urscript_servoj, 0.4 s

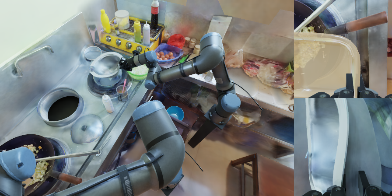R joints -56 -125 -92 5 88 89, 769 46 230, 72 45 -53, -44 -30 -85, 16. L joints -20 -97 -68 -99 83 144, 346 776 439, 15 5 -99, -95 -26 -16, 5. Camera 21 464 1048, 39 -38 -84, -69 -73 1
servoj([-0.9783, -2.1766, -1.6127, 0.0897, 1.5350, 1.5566]) # right
rq_move(208) # right
servoj([-0.3524, -1.6997, -1.1903, -1.7261, 1.4419, 2.5054]) # left
rq_move(242) # left

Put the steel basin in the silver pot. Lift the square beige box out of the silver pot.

servoj([-0.9743, -2.2779, -1.5740, 0.1485, 1.5317, 1.5625]) # right
rq_move(255) # right
rq_move(255) # left
